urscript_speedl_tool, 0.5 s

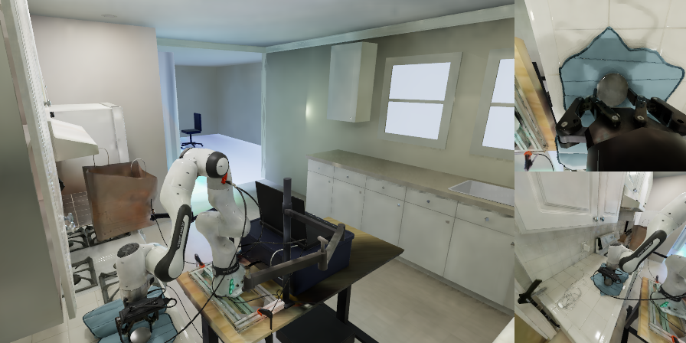R -420 859 861, 0 100 -1, -83 0 -56, 71. Camera 887, 0 28 96, 100 0 0

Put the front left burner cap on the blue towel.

speedl(in_tool([0.000, 0.001, 0.012, 0.00, 0.00, 0.00]), a=5)
rq_move(127)
